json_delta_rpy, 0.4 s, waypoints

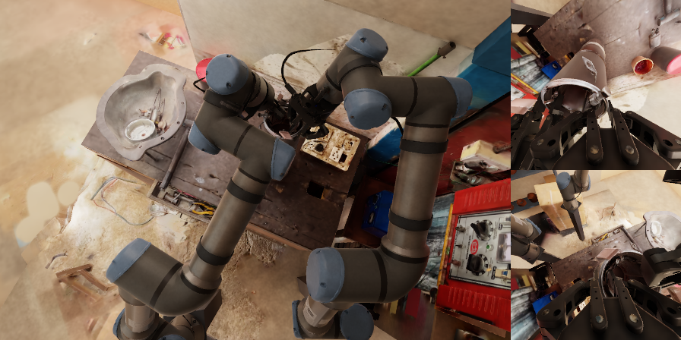R 578 -171 499, -18 40 -90, 85 52 6, 24. L 670 -132 500, 18 -41 -90, 84 53 -7, 24. Camera 291 -17 1248, 26 -4 -97, -15 -99 0

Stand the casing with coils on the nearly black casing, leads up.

{"right": {"position": {"x": -1.6, "y": 1.8, "z": 2.5}, "rotation": {"roll": 0.3, "pitch": -0.4, "yaw": 0.0}, "grip": 0.44}, "left": {"position": {"x": -0.4, "y": -0.7, "z": 5.5}, "rotation": {"roll": -0.6, "pitch": -0.8, "yaw": -0.3}, "grip": 0.44}}
